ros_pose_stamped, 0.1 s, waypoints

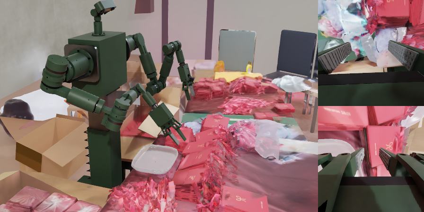R 464 -26 100, 64 0 -76, 76 -8 64, 40. L 395 429 180, 29 -1 -96, -1 -100 1, 85. Camera 947 -1676 918, -32 88 -34, 94 34 0
right_pose: {position: {x: 0.4636, y: -0.0262, z: 0.1005}, orientation: {x: 0.690, y: 0.637, z: 0.253, w: 0.232}}
right_gripper: {position: 0.0399}
left_pose: {position: {x: 0.3947, y: 0.4290, z: 0.1801}, orientation: {x: 0.989, y: -0.002, z: 0.149, w: 0.004}}
left_gripper: {position: 0.0852}

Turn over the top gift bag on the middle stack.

right_pose: {position: {x: 0.4754, y: -0.0272, z: 0.0865}, orientation: {x: 0.690, y: 0.638, z: 0.252, w: 0.233}}
right_gripper: {position: 0.0410}
